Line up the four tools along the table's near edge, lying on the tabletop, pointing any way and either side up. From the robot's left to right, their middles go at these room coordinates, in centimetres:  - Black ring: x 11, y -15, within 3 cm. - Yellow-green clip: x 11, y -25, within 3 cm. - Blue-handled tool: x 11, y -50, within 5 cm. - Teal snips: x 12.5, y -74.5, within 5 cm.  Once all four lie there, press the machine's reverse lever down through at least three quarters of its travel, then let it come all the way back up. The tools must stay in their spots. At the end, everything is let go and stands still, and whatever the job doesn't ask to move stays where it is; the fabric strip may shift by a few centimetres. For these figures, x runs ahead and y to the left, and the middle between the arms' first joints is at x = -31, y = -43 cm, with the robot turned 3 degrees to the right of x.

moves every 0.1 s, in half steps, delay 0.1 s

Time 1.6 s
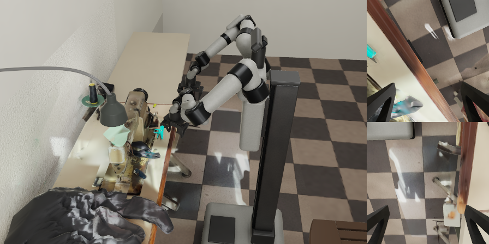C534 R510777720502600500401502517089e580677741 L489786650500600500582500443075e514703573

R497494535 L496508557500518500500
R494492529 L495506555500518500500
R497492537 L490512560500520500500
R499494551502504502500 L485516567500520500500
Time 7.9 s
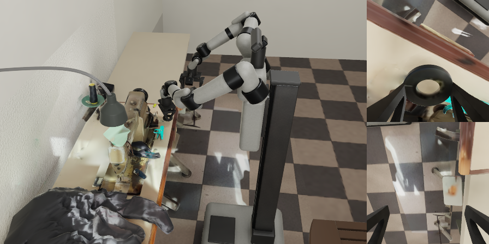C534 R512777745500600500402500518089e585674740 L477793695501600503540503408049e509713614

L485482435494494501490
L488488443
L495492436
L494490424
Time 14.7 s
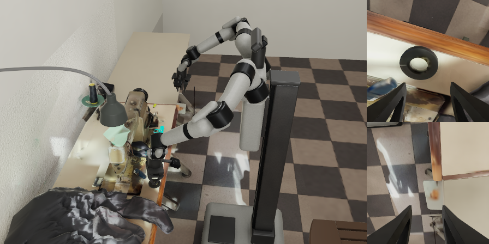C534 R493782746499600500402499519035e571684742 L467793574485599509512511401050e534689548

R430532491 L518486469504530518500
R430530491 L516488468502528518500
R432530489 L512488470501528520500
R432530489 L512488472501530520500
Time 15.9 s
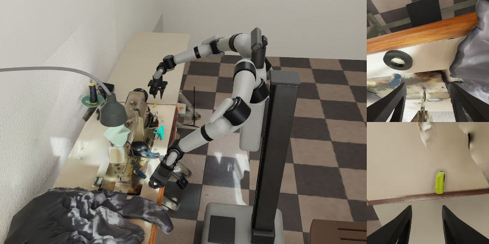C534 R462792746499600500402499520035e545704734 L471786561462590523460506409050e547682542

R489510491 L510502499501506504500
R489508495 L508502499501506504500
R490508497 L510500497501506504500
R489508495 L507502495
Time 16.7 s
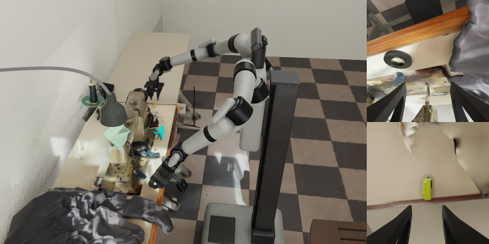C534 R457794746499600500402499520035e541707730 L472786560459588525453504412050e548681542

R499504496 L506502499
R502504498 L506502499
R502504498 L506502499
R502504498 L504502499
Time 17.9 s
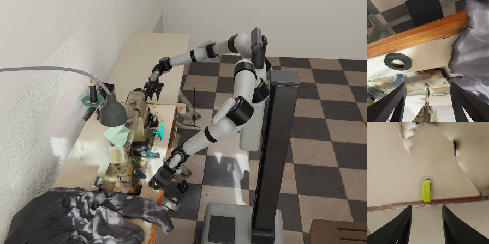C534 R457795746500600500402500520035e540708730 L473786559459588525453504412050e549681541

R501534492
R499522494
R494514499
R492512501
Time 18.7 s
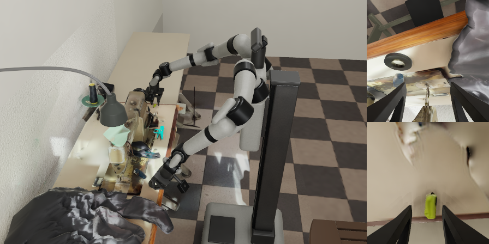C534 R458802745501600500402501520035e538712728 L473786559460588525453504412050e549681541

R494510501
R496512499
R496508499500500502465
R494502501500500502465
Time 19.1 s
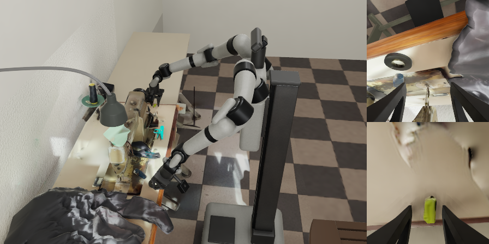C534 R458804745501600500402501520022e538713727 L473786559460588525453504412050e549681541

R496502501500500502479
R498502500500500502489
R498502500500500502489
R498502500500500502489
hold
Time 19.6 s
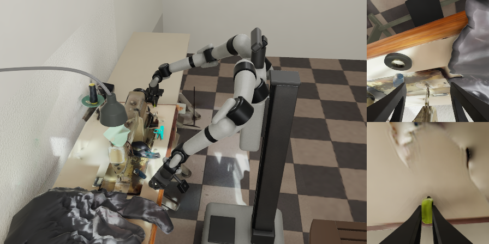C534 R458804745500600500402500520012e538713727 L473786559460588525453504412050e549681541

hold
hold
hold
R516478498
R532452496
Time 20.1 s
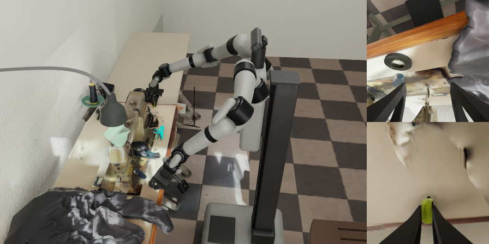C534 R459804743500600500402500519012e540711729 L473786559460588525453504412050e549681541

R555428491
R565410491
R561436476
R552468467
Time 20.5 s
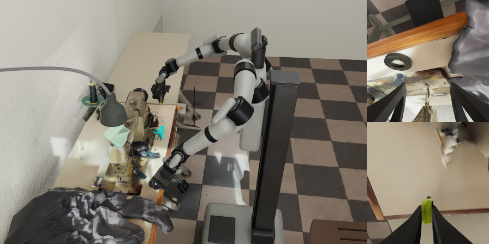C534 R471792738500600500402500519012e550702737 L473786559460588525453504412050e549681541

R546486455
R531492463
R513490460
R505488451
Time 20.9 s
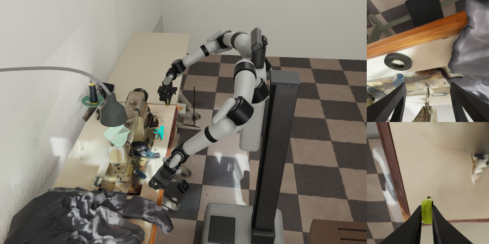C534 R478792730501600500402500520012e555697739 L473786559460588525453504412050e549681541

R510490428
R507494445
R499492448
R494492440
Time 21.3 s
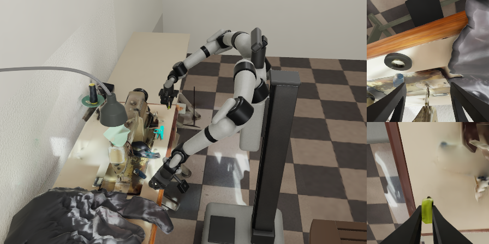C534 R480791720500600501402500521012e554697738 L473786559460588525453504412050e549681541

R493494420
R493494434
R492494443
R492494441
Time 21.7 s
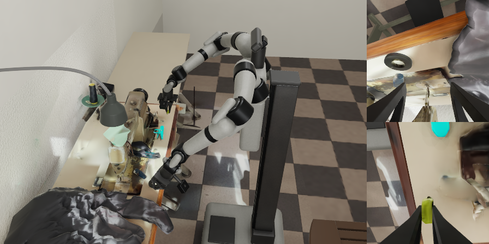C534 R479791707500600500402500520012e550699735 L473786559460588525453504412050e549681541

R492494422
R493492436
R492492443
R494494440
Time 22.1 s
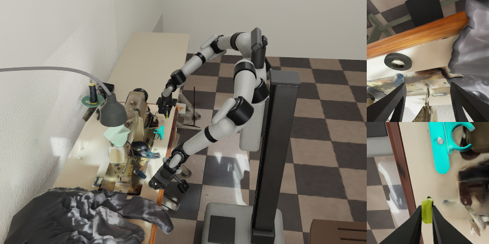C534 R478791696500600500402500520012e544702732 L473786559460588525453504412050e549681541

R491496420
R494496440
R492496445
R494496440
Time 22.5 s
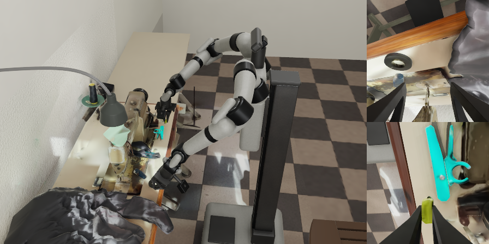C534 R477791683500600500402500520012e539705727 L473786559460588525453504412050e549681541

R492496422
R494496442
R495498446
R494498444
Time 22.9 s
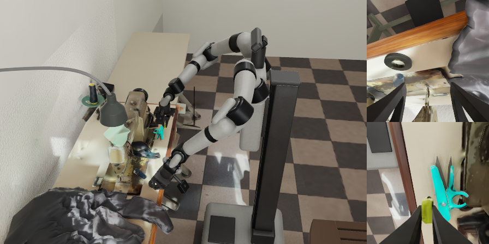C534 R476790672500600500402500520012e533708721 L473786559460588525453504412050e549681541

R494498422
R496496440
R495498446
R493500446
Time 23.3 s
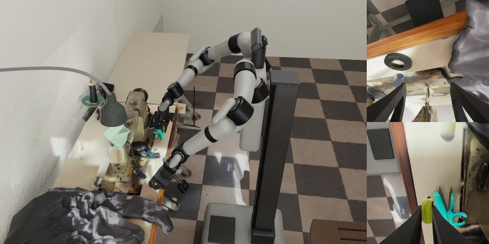C534 R475790660500600499402501520012e528711713 L473786559460588525453504412050e549681541

R494500424
R498496438
R496498444
R492500445
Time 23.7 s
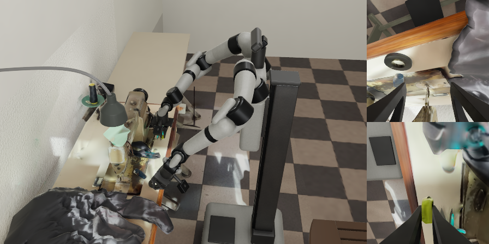C534 R474790648500600499402500520012e524713704 L473786559460588525453504412050e549681541

R494500426
R500496439
R500496441
R496502442
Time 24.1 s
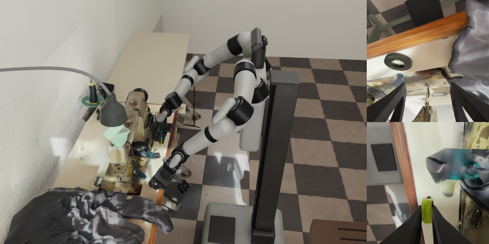C534 R473790636500600499402500520012e521715694 L473786559460588525453504412050e549681541

R496500426
R502494439
R498496442
R494506442
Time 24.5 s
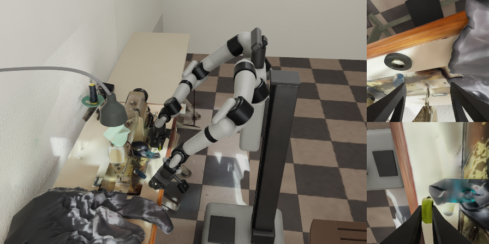C534 R472790624499600500402499520012e519715683 L473786559460588525453504412050e549681541

R496506426
R504498437
R500508441
R492526453e505492435
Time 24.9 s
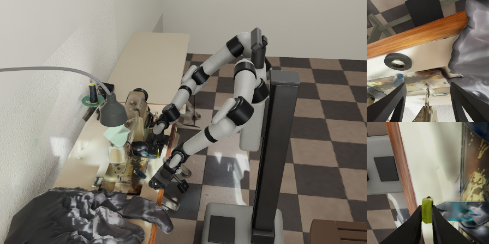C534 R470791613499600500402499520012e519716671 L473786559460588525453504412050e549681541

R494530452e507492432
R497514448
R497514462
R491518481
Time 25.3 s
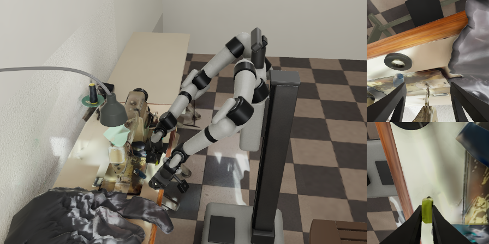C534 R470797605501600500402501520012e520715661 L473786559460588525453504412050e549681541

R491520495
R492516497
R493510495
R495504491
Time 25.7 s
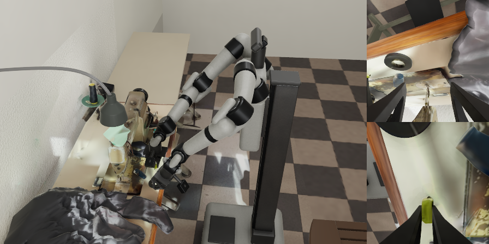C534 R468802605501600501402501520012e521716657 L473786559460588525453504412050e549681541

R495504495
R494506499
R494508499
R494506499
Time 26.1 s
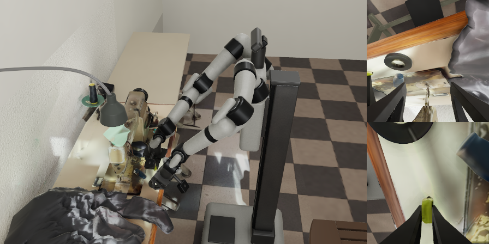C534 R468803605501600501402501520012e522716655 L473786559460588525453504412050e549681541

R496502497500500500519
R496498499500498500519
R498498498498498500517e499508506
Re499508508
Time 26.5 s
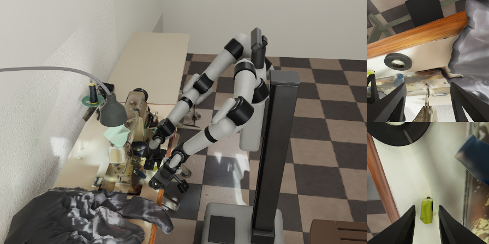C534 R467804604499600500402499519029e522716654 L473786559460588525453504412050e549681541

hold
R503500504
hold
hold
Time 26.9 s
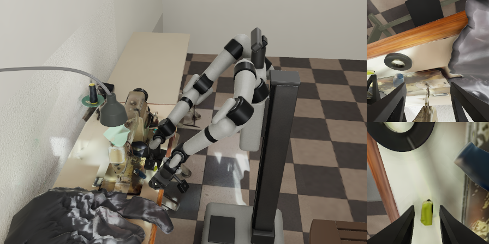C534 R467804603500600499402500519029e522717655 L473786559460588525453504412050e549681541

hold
hold
hold
hold
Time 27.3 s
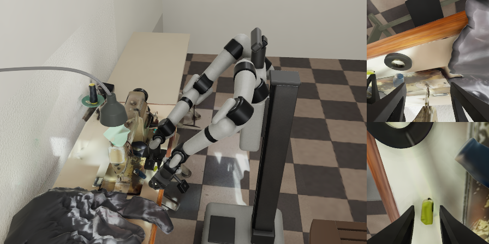C534 R467804604500600500402501519029e522717656 L473786559460588525453504412050e549681541

hold
R500474502
R501448506
R498444533504498503514
R498458559509496505514
R500474573508496503508
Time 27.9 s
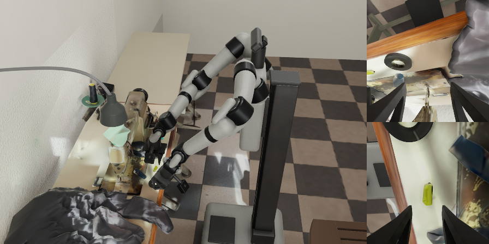C534 R468793607499600500402499517042e520714664 L473786559460588525453504412050e549681541

R499486579508496503500
R503496580509496505500
R505502580508496503500
R503504582509496505500
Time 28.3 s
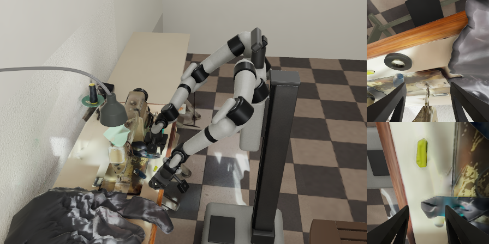C534 R469792622497600504401497515042e518713678 L473786559460588525453504412050e549681541

R501504583509496505500
R503506580509494505500
R501504581509494505500
R503504580509494505500
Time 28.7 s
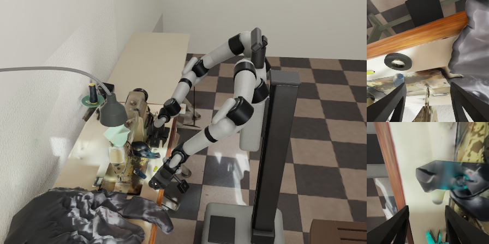C534 R470792637495599509401494512042e520711690 L473786559460588525453504412050e549681541

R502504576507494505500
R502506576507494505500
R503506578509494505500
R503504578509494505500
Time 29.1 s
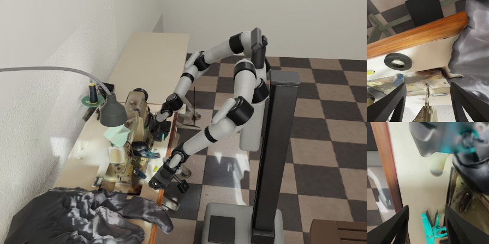C534 R471793651492599514401491508042e522708700 L473786559460588525453504412050e549681541

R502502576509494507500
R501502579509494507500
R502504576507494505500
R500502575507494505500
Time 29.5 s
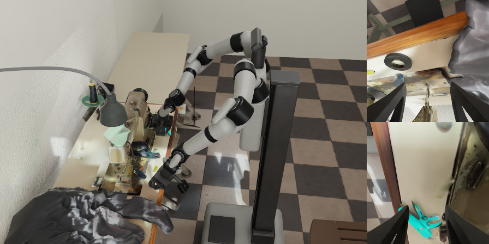C534 R472793666490598518401489504042e526704709 L473786559460588525453504412050e549681541

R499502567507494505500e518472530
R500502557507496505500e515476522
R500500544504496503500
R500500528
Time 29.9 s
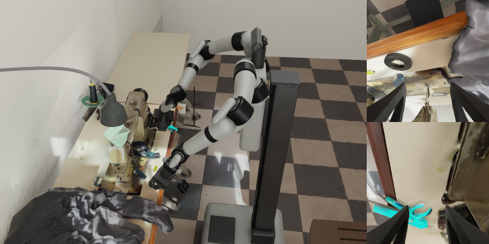C534 R472793677487597522401486501042e529701715 L473786559460588525453504412050e549681541

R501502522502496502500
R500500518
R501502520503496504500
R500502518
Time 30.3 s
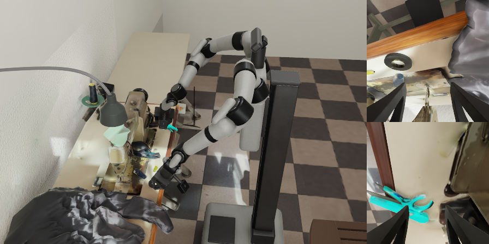C534 R473794681487597522401486501042e531699717 L473786559460588525453504412050e549681541

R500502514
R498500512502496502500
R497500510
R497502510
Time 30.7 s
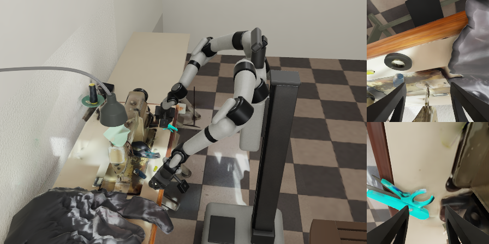C534 R473794684486596523401486499042e532698718 L473786559460588525453504412050e549681541

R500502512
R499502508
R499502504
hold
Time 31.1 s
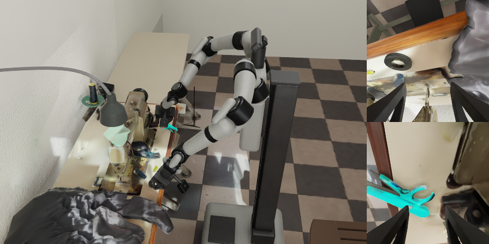C534 R473794685486596523401486500042e533698719 L473786559460588525453504412050e549681541

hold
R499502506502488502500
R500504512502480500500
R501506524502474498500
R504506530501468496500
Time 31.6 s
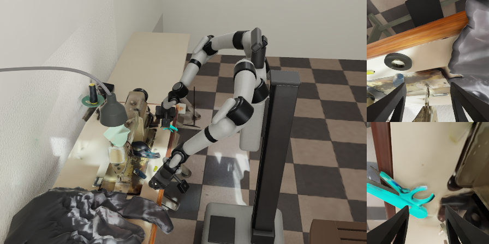C534 R473795686484596521402486486042e534696720 L473786559460588525453504412050e549681541

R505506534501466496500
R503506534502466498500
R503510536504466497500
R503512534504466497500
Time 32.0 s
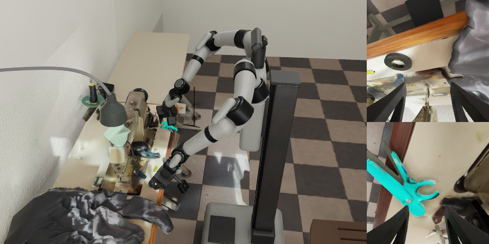C534 R474797691482597517408489462042e538692723 L473786559460588525453504412050e549681541

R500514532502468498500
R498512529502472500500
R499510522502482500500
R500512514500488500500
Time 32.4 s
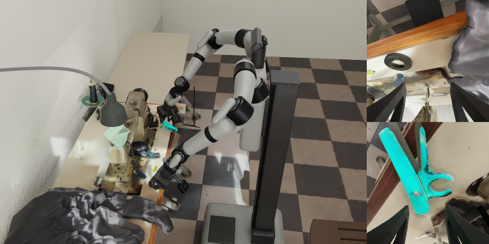C534 R475799696480597515417491444042e540690725 L473786559460588525453504412050e549681541

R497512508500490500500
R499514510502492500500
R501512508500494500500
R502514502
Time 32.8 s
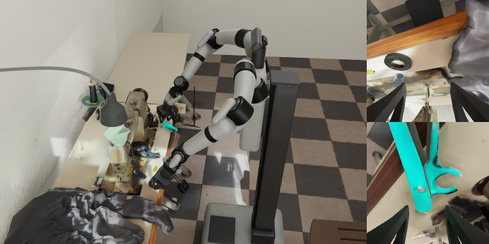C534 R473800698478597514421491440042e540691725 L473786559460588525453504412050e549681541

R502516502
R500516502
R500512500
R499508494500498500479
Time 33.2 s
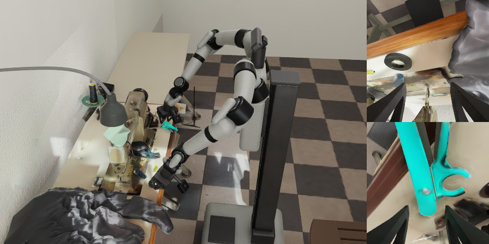C534 R474802700479597514420491440042e540692725 L473786559460588525453504412050e549681541

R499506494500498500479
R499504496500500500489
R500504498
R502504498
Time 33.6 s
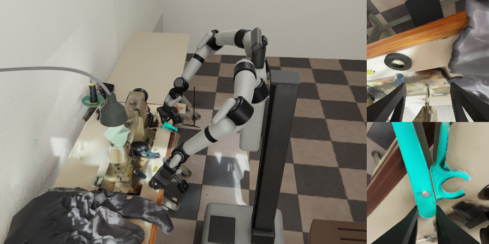C534 R474803699478597514421491439020e540692725 L473786559460588525453504412050e549681541

hold
R500502498500500500480
R500502498500500500480
R500500500500500500482
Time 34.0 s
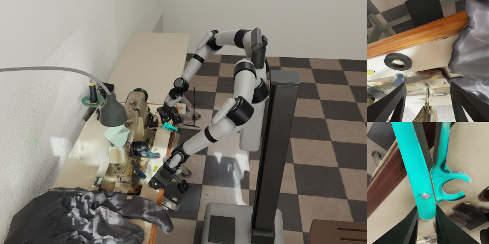C534 R474803699478597514421491439019e540692725 L473786559460588525453504412050e549681541

R500502500500500500482
R500502500500500500482
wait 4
R501474508
R498448516
R494446543
R488458572
